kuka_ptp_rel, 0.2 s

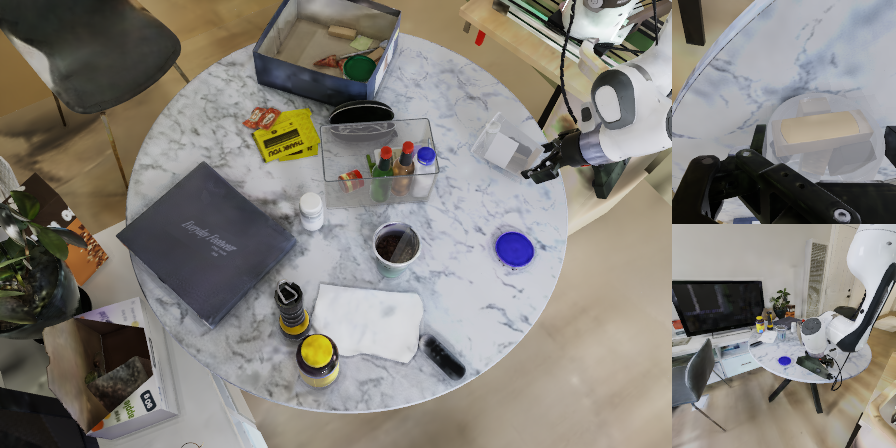R joints 40 29 -8 -135 -47 142 156, 390 158 47, 9 -51 -85, 98 18 0, 88. Camera 1200 360 1094, -30 -33 -89, -74 67 0

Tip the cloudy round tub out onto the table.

PTP_REL {A1 0.32, A2 1.08, A3 -0.31, A4 0.59, A5 0.10, A6 0.28, A7 0.21}
GRIP(87.7)
